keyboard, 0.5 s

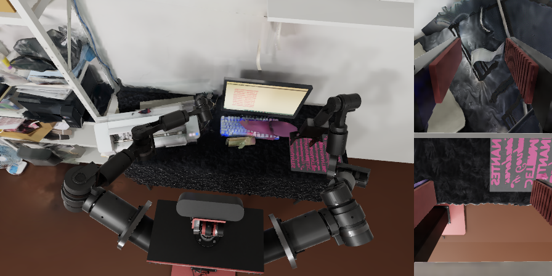R 489 1138 565, -1 100 2, 100 1 -9, 86. L 27 1264 906, 12 81 58, 86 20 -47, 43. Camera 1352, 1 89 46, 100 -2 0

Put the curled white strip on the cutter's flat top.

L> d2 f5 s3
